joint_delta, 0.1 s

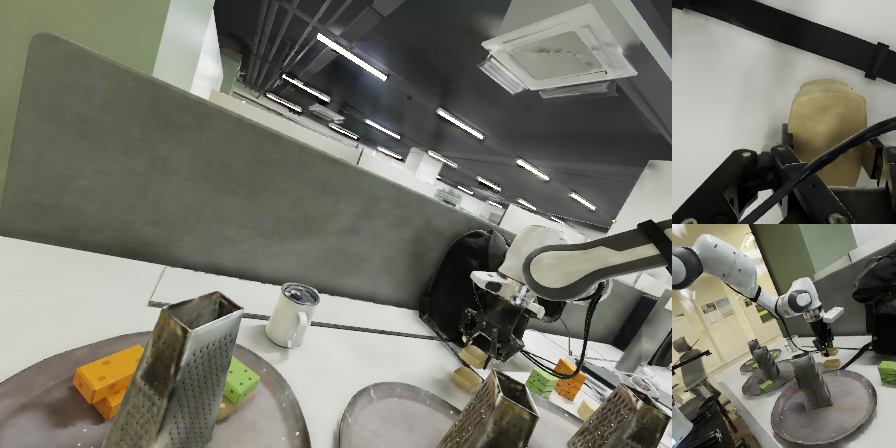R joints -37 50 27 -94 -30 138 -100, 666 -156 69, 2 -1 -100, -97 -24 -2, 51. Camera 312 513 346, 88 -45 -16, -37 -86 36

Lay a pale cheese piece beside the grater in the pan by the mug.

R493490507491511485493460
